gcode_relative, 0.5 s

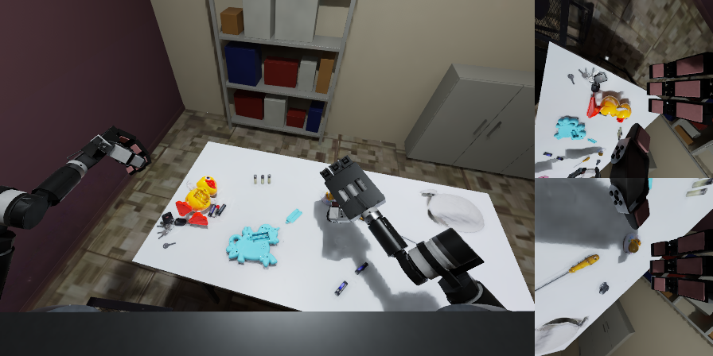R 558 -231 110, 37 66 -65, 91 -41 11, 58, tips -25 91 162, -24 149 175, -30 174 154, -27 192 126. L 616 395 209, 55 -83 -3, -55 -39 74, 50, tips -22 -99 156, -27 -148 163, -34 -169 139, -32 -188 111. Base. Camera 111 2 747, 64 0 -77, 0 -100 0

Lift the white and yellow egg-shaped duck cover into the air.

T1 G91 G1 X0.0 Y0.0 Z0.0 A0.0 B0.0 C0.0 S57.9
T2 G91 G1 X0.0 Y0.0 Z0.0 A0.0 B0.0 C0.0 S49.8
M100 (base) 24.4 -0.3 1.1
